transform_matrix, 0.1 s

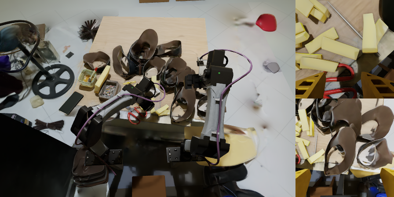R 276 -274 297, 46 1 -89, -2 -100 -2, 93. L 275 -27 109, 24 -28 -93, -79 -62 -2, 44. Camera -145 -29 963, 47 0 -88, -4 -100 -2
right matrix: 0.890 -0.016 0.455 0.276 -0.022 -1.000 0.006 -0.274 0.455 -0.016 -0.890 0.297; gripper: 0.093
left matrix: 0.569 -0.787 0.237 0.275 -0.737 -0.616 -0.276 -0.027 0.364 -0.018 -0.931 0.109; gripper: 0.044

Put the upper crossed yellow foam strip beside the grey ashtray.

right matrix: 0.890 -0.016 0.456 0.276 -0.021 -1.000 0.007 -0.274 0.455 -0.016 -0.890 0.297
left matrix: 0.614 -0.779 0.126 0.267 -0.725 -0.620 -0.301 -0.062 0.312 0.093 -0.945 0.109; gripper: 0.045
